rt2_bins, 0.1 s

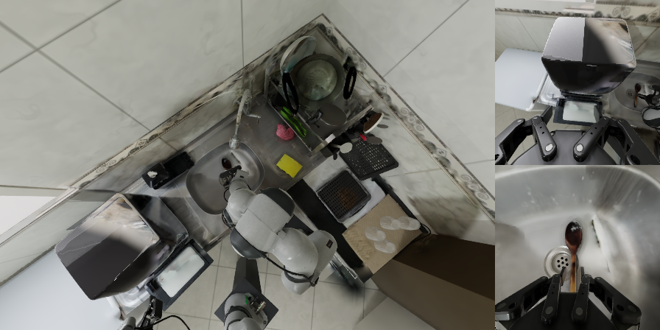R 468 -270 66, 34 -14 -93, -39 -92 0, 36. L 352 269 543, 51 3 -86, 1 -100 -3, 90. Camera 325 -225 1315, 11 -12 -99, -75 -66 0

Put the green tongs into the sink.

0 123 124 142 129 135 133 189 128 128 128 128 128 128 0
